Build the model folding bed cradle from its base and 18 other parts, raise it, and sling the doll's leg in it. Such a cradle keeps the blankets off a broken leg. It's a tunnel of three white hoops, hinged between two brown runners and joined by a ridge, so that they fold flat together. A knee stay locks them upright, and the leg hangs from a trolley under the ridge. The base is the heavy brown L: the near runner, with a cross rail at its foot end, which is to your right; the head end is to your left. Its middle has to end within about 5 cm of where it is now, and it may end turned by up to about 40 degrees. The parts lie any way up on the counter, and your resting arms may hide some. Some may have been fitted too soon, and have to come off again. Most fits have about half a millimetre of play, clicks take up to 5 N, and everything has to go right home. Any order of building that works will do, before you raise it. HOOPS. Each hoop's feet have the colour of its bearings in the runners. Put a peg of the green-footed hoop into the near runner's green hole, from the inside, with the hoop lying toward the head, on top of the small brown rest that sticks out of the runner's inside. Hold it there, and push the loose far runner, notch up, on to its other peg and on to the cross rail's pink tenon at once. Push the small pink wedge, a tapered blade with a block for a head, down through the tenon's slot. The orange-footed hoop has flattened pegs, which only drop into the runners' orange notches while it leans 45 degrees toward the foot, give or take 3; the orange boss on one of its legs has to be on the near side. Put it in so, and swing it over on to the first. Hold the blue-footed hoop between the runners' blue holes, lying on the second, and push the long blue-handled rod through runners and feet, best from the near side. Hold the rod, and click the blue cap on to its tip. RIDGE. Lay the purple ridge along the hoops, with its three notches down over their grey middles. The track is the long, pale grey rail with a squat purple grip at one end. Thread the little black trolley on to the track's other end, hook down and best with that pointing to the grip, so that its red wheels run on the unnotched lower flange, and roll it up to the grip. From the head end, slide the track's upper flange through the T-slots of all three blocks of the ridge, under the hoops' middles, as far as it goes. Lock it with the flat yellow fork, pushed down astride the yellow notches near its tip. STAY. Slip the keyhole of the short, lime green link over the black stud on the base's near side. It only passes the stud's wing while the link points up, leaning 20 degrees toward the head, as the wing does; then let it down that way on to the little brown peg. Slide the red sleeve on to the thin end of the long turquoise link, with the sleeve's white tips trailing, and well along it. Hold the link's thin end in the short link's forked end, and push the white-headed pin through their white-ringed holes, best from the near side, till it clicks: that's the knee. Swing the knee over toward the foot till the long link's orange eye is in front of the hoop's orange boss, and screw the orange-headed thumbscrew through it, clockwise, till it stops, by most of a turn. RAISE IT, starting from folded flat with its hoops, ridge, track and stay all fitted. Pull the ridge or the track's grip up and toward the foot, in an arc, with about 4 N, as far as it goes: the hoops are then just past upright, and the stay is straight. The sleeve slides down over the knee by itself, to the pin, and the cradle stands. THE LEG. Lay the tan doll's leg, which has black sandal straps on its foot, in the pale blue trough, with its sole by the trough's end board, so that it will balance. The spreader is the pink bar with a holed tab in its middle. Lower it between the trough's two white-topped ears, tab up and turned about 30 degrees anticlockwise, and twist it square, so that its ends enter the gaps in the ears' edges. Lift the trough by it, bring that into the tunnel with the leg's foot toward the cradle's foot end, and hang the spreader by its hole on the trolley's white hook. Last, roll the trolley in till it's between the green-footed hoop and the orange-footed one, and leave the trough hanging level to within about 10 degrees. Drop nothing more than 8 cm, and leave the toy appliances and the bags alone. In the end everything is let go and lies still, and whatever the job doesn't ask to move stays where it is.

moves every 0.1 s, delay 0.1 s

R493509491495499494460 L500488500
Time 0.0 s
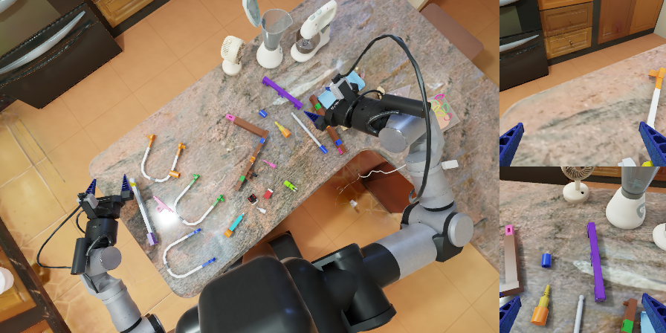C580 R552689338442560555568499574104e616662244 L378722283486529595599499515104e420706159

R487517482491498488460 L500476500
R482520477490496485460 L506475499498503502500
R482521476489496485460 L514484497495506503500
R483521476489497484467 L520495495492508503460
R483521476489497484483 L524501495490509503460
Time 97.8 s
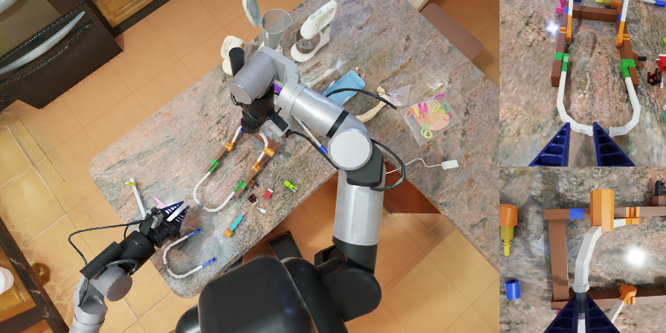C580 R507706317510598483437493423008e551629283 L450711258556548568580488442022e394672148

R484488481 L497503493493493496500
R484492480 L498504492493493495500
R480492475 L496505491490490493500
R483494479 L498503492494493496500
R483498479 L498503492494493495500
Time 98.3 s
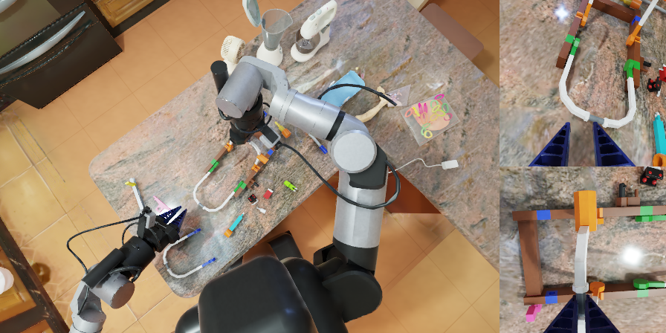C580 R499700307510598483436493423008e550625282 L447713255550552569587471459022e394668145

R479499474 L497505490490490492500
R482500478 L498504493493493495500
R484503480 L498503493493493496500
R481506476 L496504490490489493500
R484506480 L498504492493493496500
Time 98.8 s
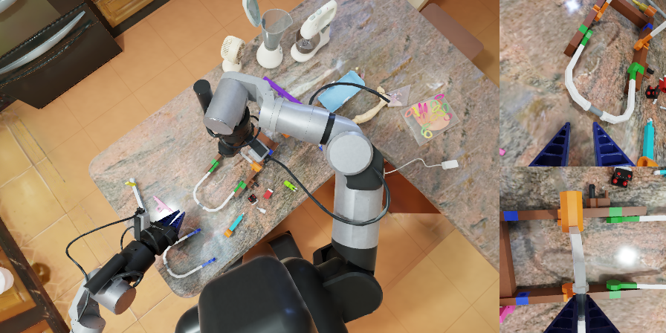C580 R490700297509598483436493423008e547624281 L445714252545556569587456479022e394665142

R486508481 L498504492493493496500
R482512477 L497505491490490493500
R486510481 L498504492493493495500
R488512484 L497504492493493495500
R484517480 L496504490490490493500
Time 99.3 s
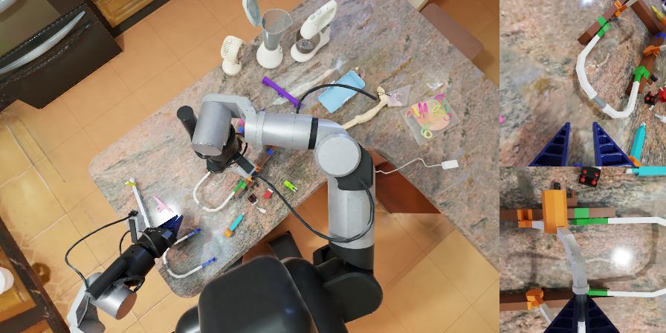C580 R483705287509598483437492423008e542625281 L443716249540561568584446499022e395664140

R488514484 L498503493493493495500
R490516486e492511501 L498504493493493495500
R487522483e489515501 L496505490490489493500
R490519486 L498503492493493496500
R492520488 L498503492493493496500
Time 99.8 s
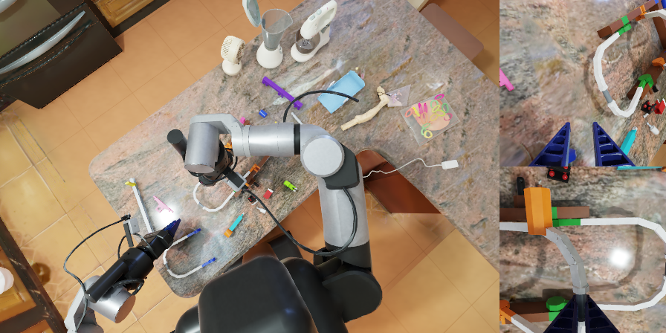C580 R476714279509598483437492423008e536629281 L441717245537567565575438521022e395663139

R490526486 L496505491490490493500e502501497
R493521489 L497504493493493495500e502502498
R496519492 L497504493493492494500
R494524492 L495505490490488492500
R495524493 L494506489488487492500
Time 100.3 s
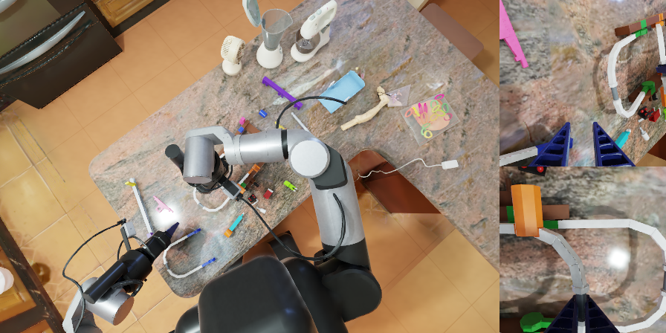C580 R472725273509598483437492423008e532634281 L439719241534572560560434545022e395662138

R497519496 L494506489488488492500
R499510498 L494505489488487492500
R500504499 L493506489488487492500
L494506489488487491500
L493506489488487491500
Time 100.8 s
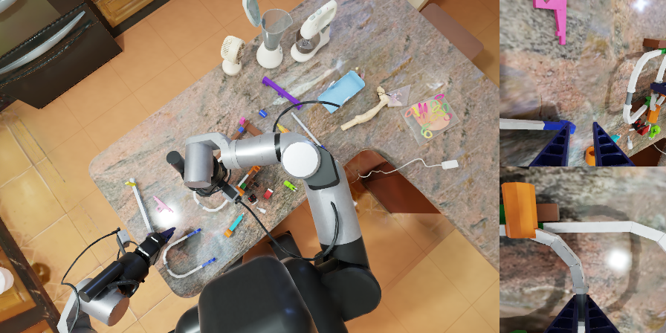C580 R471730272509598483437492423008e530638280 L437721237533578553539438568022e395660137

L493506489488487492500
L493506489488487492500
L494506489488487491500
L493506489488487491500
L493506488488487492500
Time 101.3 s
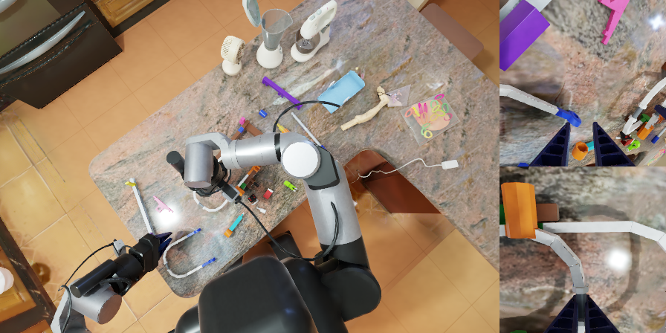C580 R471730272509598483437492423008e530638280 L434723232535583544510450586022e395658137

L493506488488487492500
L494506488488487491500
L493506489487486491500
L493506489487486492500
L494506489488487492500
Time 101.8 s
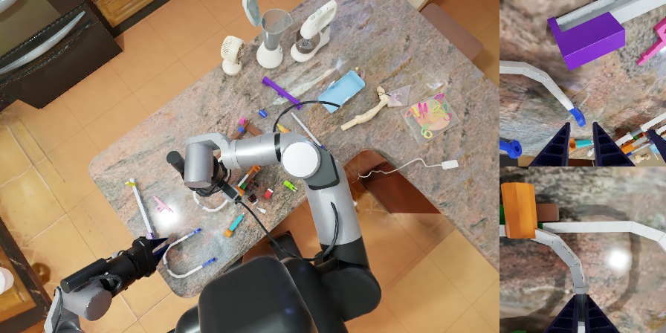C580 R471730272509598483437492423008e530638280 L431726227539585535481470593022e394657137

L495505489489489492500
L495505489490490493500
L495505491492492494500
L497504494495496497500
L498504495495495497500
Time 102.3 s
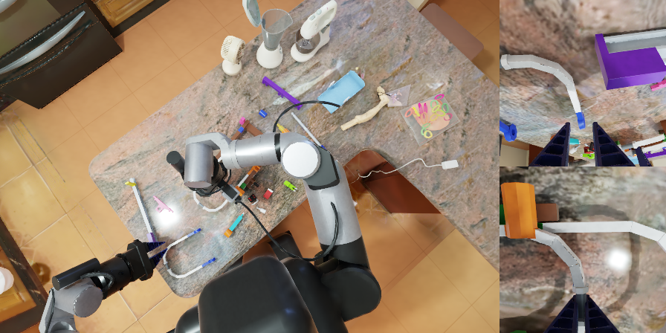C580 R471730272509598483437492423008e530638280 L429727223544585529462488592022e394655138

L498503494494494496500
L497504492493493495500
L498504492493494496500
L499503494496497498500
L500501497e501503499
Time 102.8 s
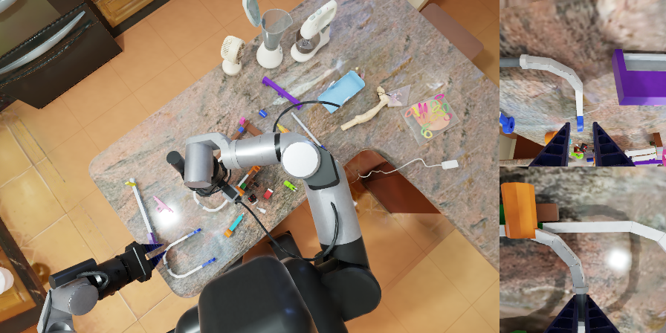C580 R471730272509598483437492423008e530638280 L428728221547584526452499588022e394655138

L500501498
hold
hold
R500500500500500500514
R500500500500500500514
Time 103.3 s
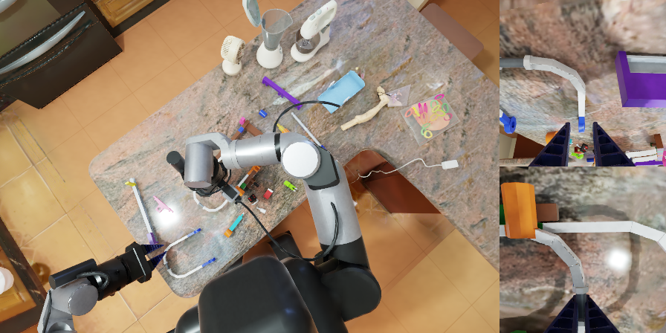C580 R471730272509598483437492423009e530638280 L428728220547584526452500588022e394656138

R500500500500500500511
hold
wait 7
L504509502
L507516504
L508517504
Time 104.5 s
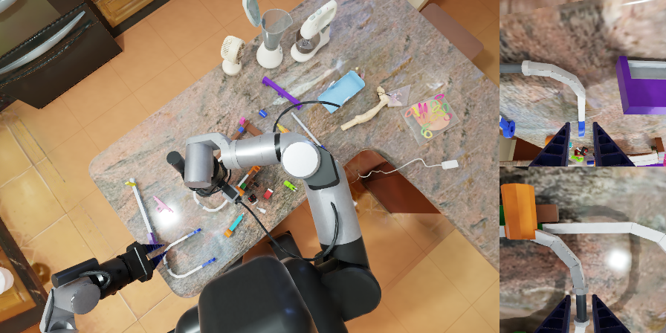C580 R471730272509598482437492423020e530638280 L428731221547585525452500588022e394657138

L506513504
L505510503
L504508503
L504507502
L503506502
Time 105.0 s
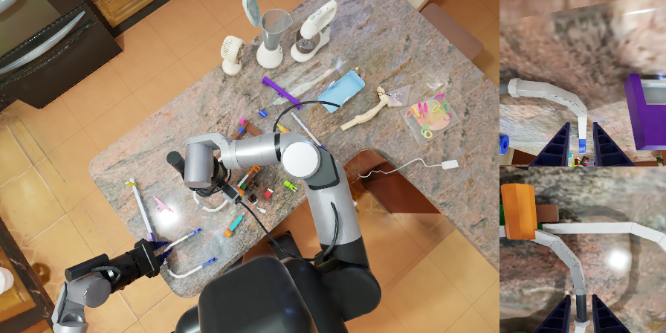C580 R471730272509598482437492423020e530638280 L431737222547585525452500588022e394661140

L503506502
L503507503
L503505502
L501502501
hold
